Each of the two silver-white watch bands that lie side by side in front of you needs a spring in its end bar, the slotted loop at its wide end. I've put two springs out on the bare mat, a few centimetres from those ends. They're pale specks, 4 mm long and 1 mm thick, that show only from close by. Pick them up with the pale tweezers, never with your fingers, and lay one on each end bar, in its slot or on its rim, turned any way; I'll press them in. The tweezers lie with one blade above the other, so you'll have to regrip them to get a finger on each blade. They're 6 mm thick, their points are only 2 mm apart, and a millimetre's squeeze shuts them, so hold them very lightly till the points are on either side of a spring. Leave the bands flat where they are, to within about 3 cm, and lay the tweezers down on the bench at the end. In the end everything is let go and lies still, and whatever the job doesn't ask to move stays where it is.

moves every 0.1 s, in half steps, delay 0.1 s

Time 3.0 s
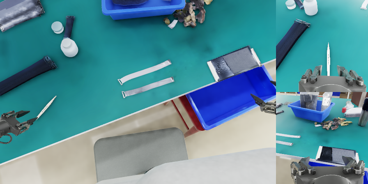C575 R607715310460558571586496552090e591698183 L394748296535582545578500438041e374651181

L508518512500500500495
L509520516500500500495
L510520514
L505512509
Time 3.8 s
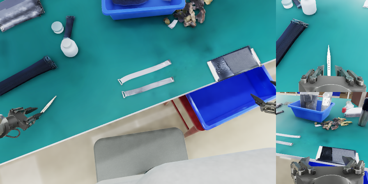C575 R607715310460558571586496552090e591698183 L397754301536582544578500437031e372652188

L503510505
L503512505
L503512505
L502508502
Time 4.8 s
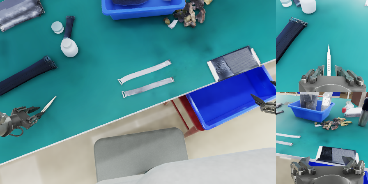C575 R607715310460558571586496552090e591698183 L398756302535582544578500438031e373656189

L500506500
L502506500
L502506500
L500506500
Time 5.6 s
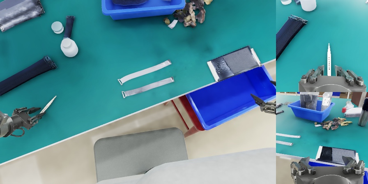C575 R607715310460558571586496552090e591698183 L398759302535582544578500438031e374658190

L502506500
L502506500
L502506500
L500506500
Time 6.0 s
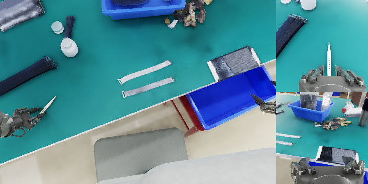C575 R607715310460558571586496552090e591698183 L398760302535582544578500438031e374659190

L500508500
L500510500
L501512496
L500500500
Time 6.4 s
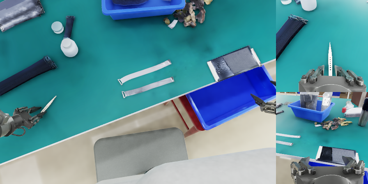C575 R607715310460558571586496552090e591698183 L398761303535582545578501438030e374660190

L500500500500500500500
hold
hold
hold
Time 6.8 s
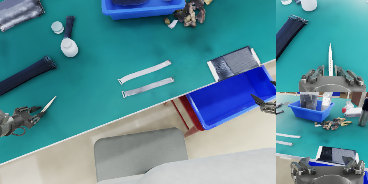C575 R607715310460558571586496552090e591698183 L398761303535582545578501438030e374660190

hold
R481502503495500503500 L503502496498500500470
R461504505489502506500 L505500495498502500470
R439502510486502508492e529476485 L505500497498502500482
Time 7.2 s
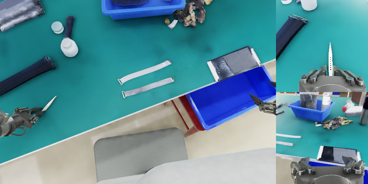C575 R605716310459559569586500551090e592697182 L398761303535582545578500438013e375660190

R429502512484502509492e542466481 L504498499500500500493
R435510503483498507495 L502498500500500500493
R432506505483498507494 L502500500500500500493
R428524492475498506494 L502498500
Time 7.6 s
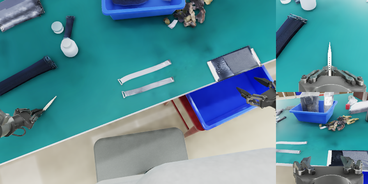C575 R593714314457560567588511547082e604685178 L398761303535582545578500438008e374660190

R427526488475494504500e620356522
R428522492479494505494e594390546 L502482500
R427516502481498507495 L502464500
R431514498481498507500 L499462504
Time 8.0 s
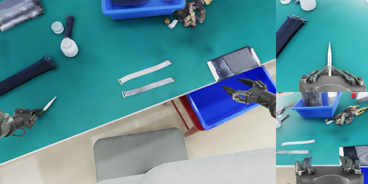C575 R579717315454567558587523543075e627658180 L398759302535582544578500438008e374658190

R431508502482498509493e555446572 L519462505499498496493
R426508506482498509494e551454582 L537458506495494491493
R433510503485498508500 L541458511497496491493
R432506505485498508494 L550466515497494491493
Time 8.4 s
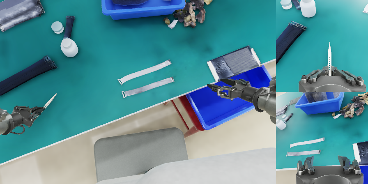C575 R566718316449570550586535538068e638648195 L403751303537582544580496440008e373655189

R429504510482500509494e535464595 L562472515496490487493
R431500511486498508500e534448599 L566474515496492485493e498504510
R439510504485498506494 L564482515496490487493e497502516
R439512504483500507495 L566486515494490487493
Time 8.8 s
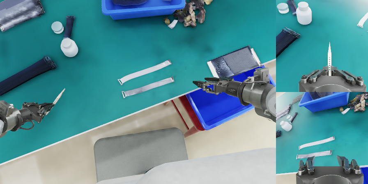C575 R552719318445571543583545532062e643643211 L414746306541580544583486447008e374658190

R436508507485500508500 L577488515495490483493
R461504505491498503500 L544490514498494489493e498504514
R461504503491498503494e502462571 L547488512498494489493e493496517
R448504509486502508494 L555488513496490489493
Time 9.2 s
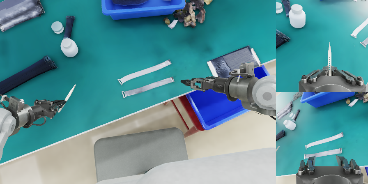C575 R542720320441572537581553526058e645636228 L426744308546578544585476453008e375662193

R439512504483498507500 L577488513494490485493
R463510502489498502500 L547490510498494489493
R461508502491498503494 L545490510497494491493e492492521
R448508505486502508494 L558488514494490487493e493498529
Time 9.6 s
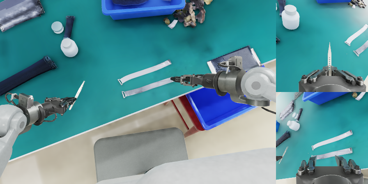C575 R532720321438572531578559520052e644628244 L437743310549575544586468460008e375665196

R438510506483500507500 L575484515494490485493
R461510502489498502500 L545492510497494491493
R459506503491498505495 L547490508498496489493e501508518
R446506505486502510495 L558488514494490487493e506516523
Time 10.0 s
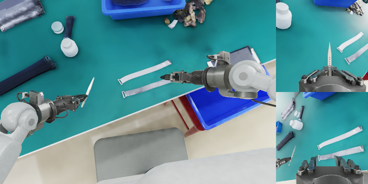C575 R522721322434571525575565513047e639623258 L448741313552572545585459467008e376667200

R438508508485500508500 L571486514494488485493
R461508503491500503500 L547490508498494489493
R459506505491500505494 L545490510497494491493
R446506505486502510494 L558488516494490487493e507518528
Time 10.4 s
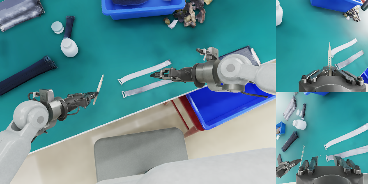C575 R512722324431570520572569506043e633621270 L459739315555570546583451475008e378672203

R436506509486500510500 L579484513495490483493e511520532
R461508503491500505500 L541492509497494491493
R459506503491500505495 L547490508498494489493
R446506507485502508495 L558488516496490487493e514522525
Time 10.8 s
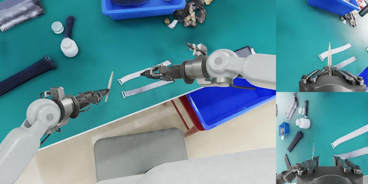C575 R503723325427567515568574499037e627621279 L470738317558566547580443482008e380677208

R434506509484500509500e462530544 L577484515495488483493e517524533
R459506503491500505500e482534521 L543490509495494491493
R463526502 L516494499
R457538503 L497498504e483476515
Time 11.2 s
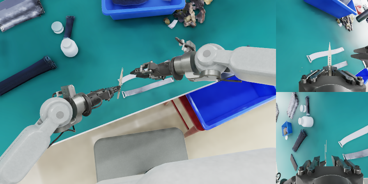C575 R493724327425565511564576492034e621625286 L481736319560563549576436489008e383680212

R460534499 Le479470519
R466528498500498500495e481542515
R471524503500500500495e488548508
R474524500
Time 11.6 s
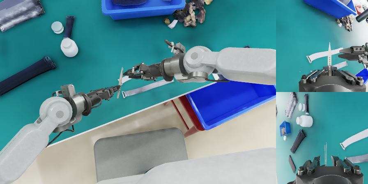C575 R486730328425565511564576492031e616630291 L481735320561563549576436489008e381677214

R480520499 Le481472517
R486512500 Le480468521
R487508502e501532496
R487508502e503538492
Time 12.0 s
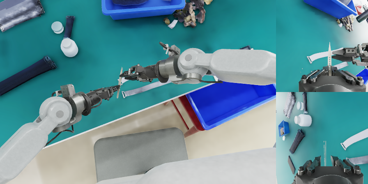C575 R482733328425565511564576492029e613635293 L481736320560563549576436489008e379674216

R492510499
R494510499 Le487478514
R493508503 Le485476514
R491508503e499528496
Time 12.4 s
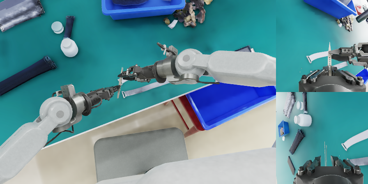C575 R481735328425565511564576491029e613640292 L481736320560563549576436489008e378673217

R491508503e501534492
R494506497
hold
hold
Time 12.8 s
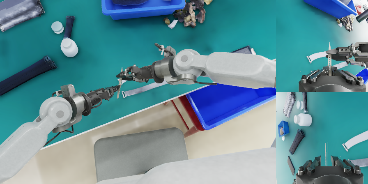C575 R479736328424565511564576492029e613643292 L481736320560563549576436489008e378672218

hold
hold
hold
R502500500500500500471
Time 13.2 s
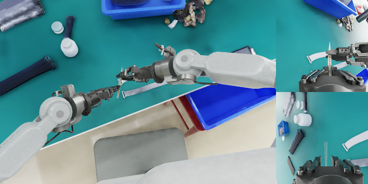C575 R479736328425565511564576492029e613644292 L481736320560563549576436489008e377672218

R502500500500500500471
R500500500500500500483
Re503510494
Re503510494
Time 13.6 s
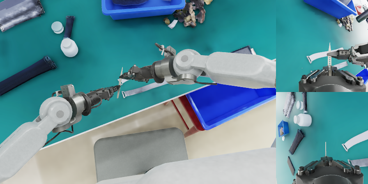C575 R479736328425565511564576492003e613644292 L481736320560563549576436489008e377672218

hold
hold
hold
L500500500502500500527
L500500500502500500527
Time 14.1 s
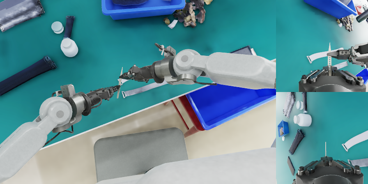C575 R479736328425565511564576492003e614645291 L481736320560563549576436489010e377672218

L501500496500500500520
L503500496500500500505
hold
hold
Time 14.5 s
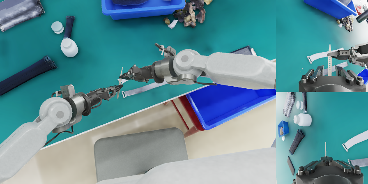C575 R479736328425565511564576492003e614645291 L481736320560563549576436489033e377672218

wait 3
L500500500503498507500
L500500500508496514500
L507498497515494519500
L505500497518490525500
L510498491520492526500
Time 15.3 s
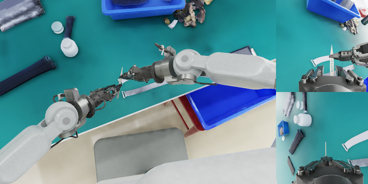C575 R479736328425565511564576492003e614645291 L479736321549566558584448488033e378673218

L512496492520494526500
L510500491520494528500
L509498493522494526500
L509500493520496526500
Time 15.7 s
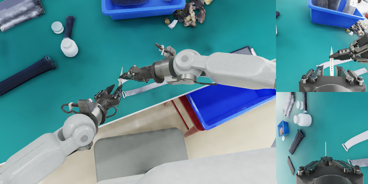C575 R479736328425565511564576492003e614645291 L479736321530563571594469487033e382679218

L507504493520498528500
L507502495522498528500
L505506493522498526500
L505508495520500526500
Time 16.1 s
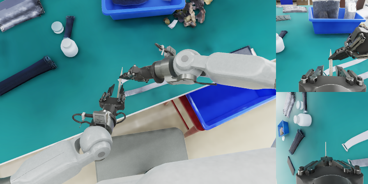C575 R479736328425565511564576492003e614645291 L479734321516555582599492486033e387685219

L501510494519500530500
L501508496521502530500e526528492
L501512494520504528500e524524490
L497514495519502530500
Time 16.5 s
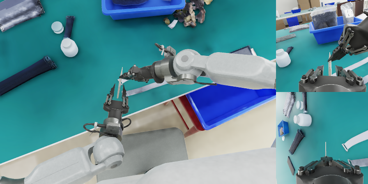C575 R479736328425565511564576492003e614645291 L479734321506542591598515486033e392690219

L499510496521504530500
L503510496521506530500
L498510498519506530500
L498508500519508530500
